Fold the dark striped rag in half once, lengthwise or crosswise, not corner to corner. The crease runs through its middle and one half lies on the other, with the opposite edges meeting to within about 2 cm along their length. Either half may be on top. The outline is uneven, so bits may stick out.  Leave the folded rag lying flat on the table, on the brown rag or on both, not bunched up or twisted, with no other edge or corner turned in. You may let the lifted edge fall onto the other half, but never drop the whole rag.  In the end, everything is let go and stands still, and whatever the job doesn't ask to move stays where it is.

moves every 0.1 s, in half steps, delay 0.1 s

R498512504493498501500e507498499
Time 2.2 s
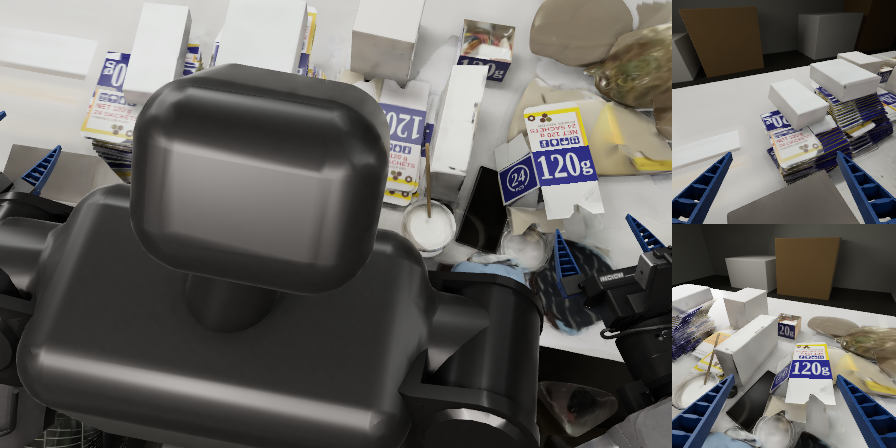C573 R592707317479528594598500522101e547691227 L389707354550528582585501448101e399688250

R497542510477494501500e528490495
R493580512457488499500e551478490
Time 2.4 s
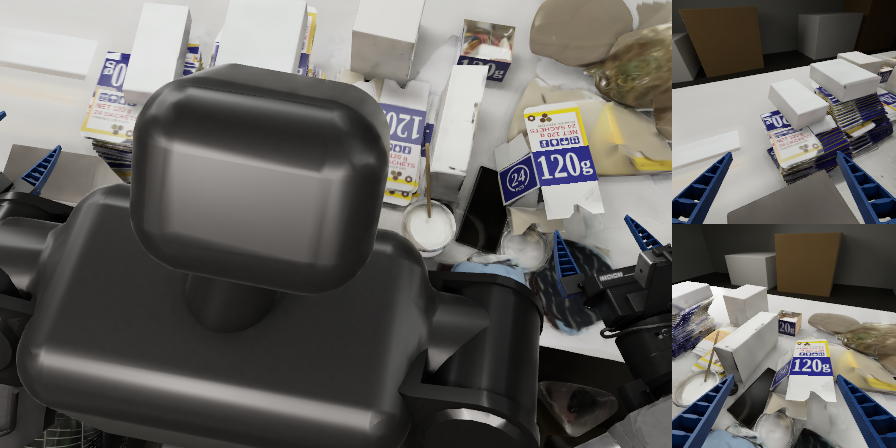C573 R593711318478535591597502523101e549690227 L389707354550528582585501448101e399688250

R495612502441486495500e571466487
R501630482431486489500e581458490
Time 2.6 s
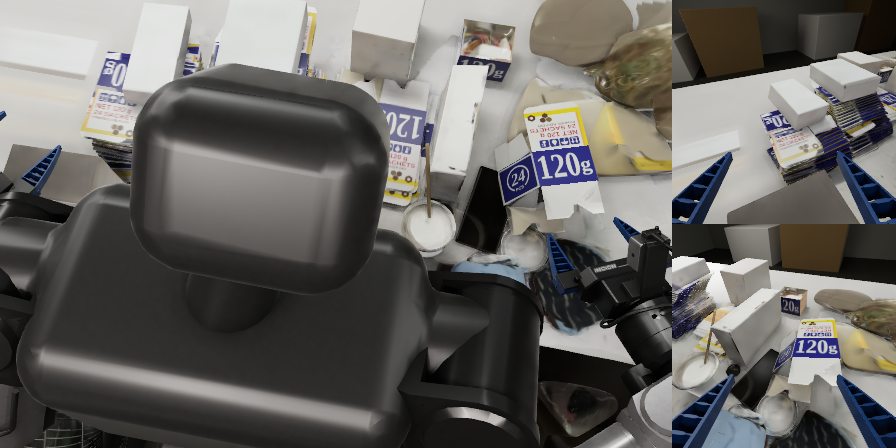C573 R592719319476549584597505525101e554688226 L389707354550528582585501448101e399688250

R512632458426488482500e584450494
R526618441429490475500e580446496
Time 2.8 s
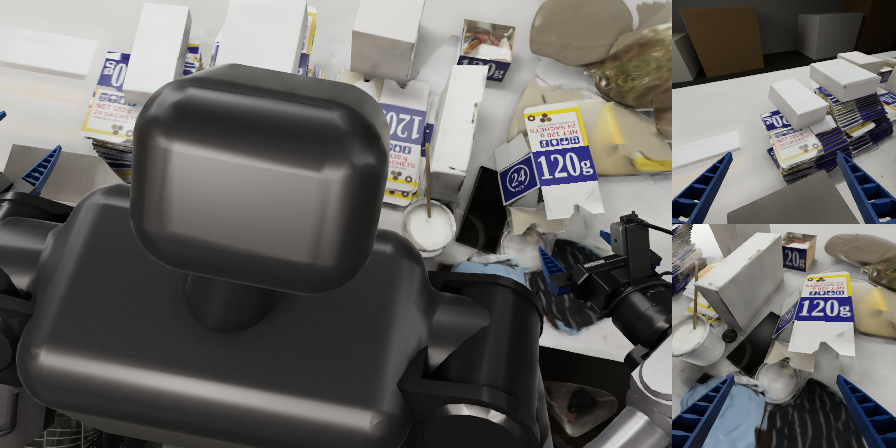C573 R594736315477575562596507527101e564682225 L389707354550528582585501448101e399688250

R534594434440490472500e569448499
R532566442456490476500e552458501
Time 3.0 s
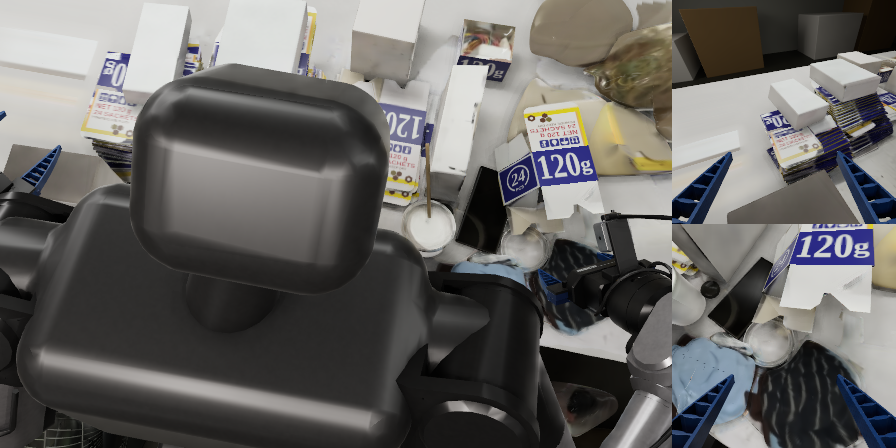C573 R597744310482586548596504528101e570679225 L389707354550528582585501448101e399688250

R521538461475494484500e531472501
R508516482488498493500e512488500
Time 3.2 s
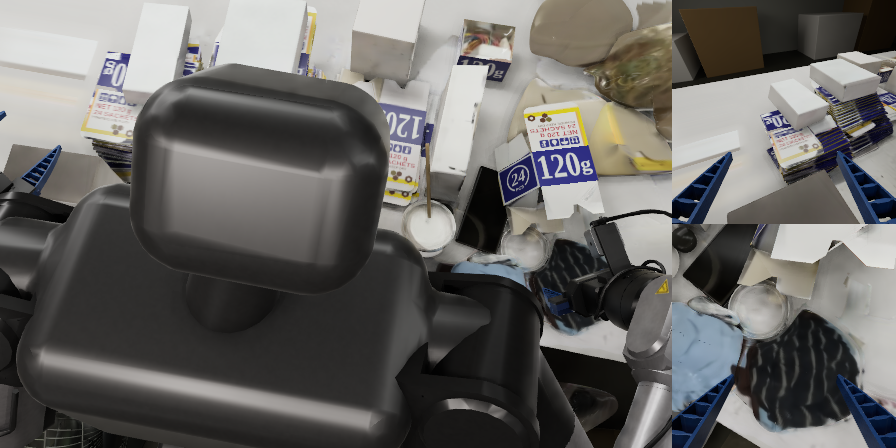C573 R600750305488593536595501530101e574675225 L389707354550528582585501448101e399688250

R499504493
hold
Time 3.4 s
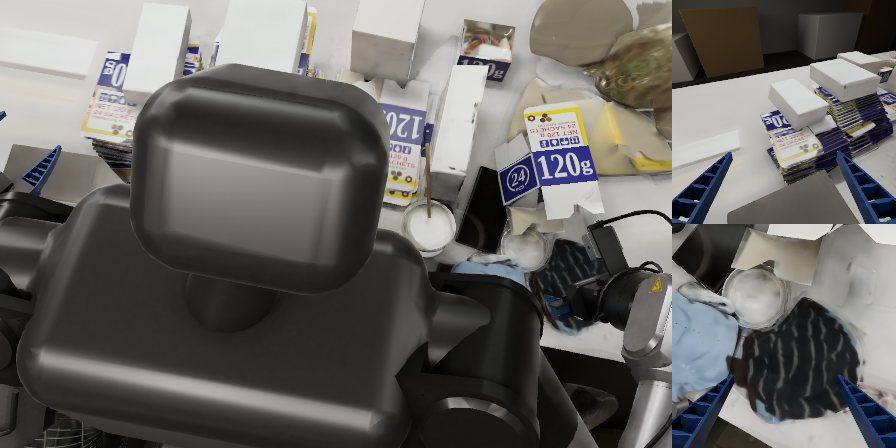C573 R601751303490594532595500531101e575674225 L389707354550528582585501448101e399688250

hold
hold
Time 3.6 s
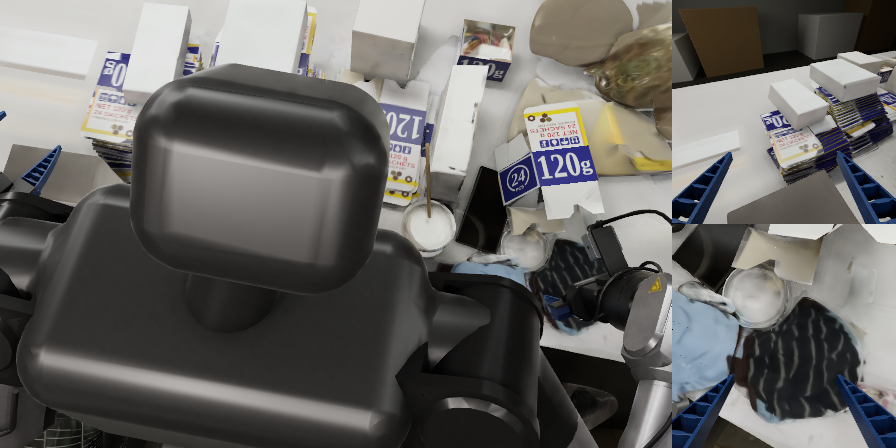C573 R601751303490594532595500531101e575674225 L389707354550528582585501448101e399688250

R490506497500500500460
R480512491500500500460
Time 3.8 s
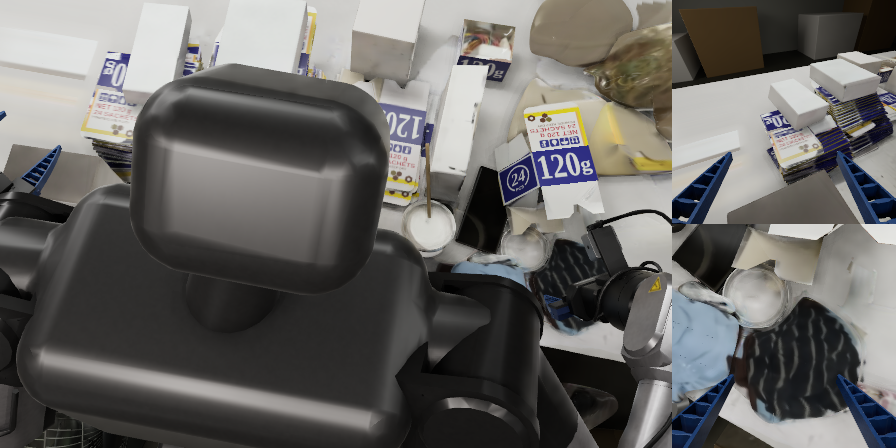C573 R601751303490594532595500531087e575674225 L389707354550528582585501448101e399688250

R462524481500500500460
R454530477500500500460e474498472
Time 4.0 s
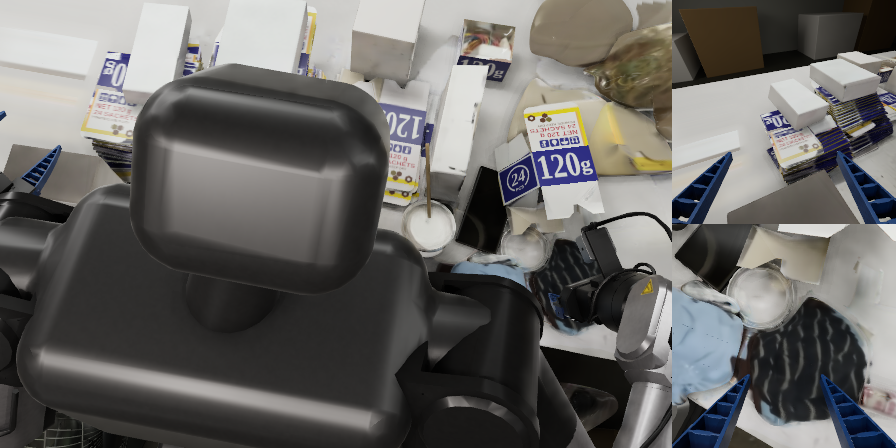C573 R598753302490594533595499531056e573674223 L389707354550528582585501448101e399688250

R458534477501500503470e476498478
R469534478499500502486
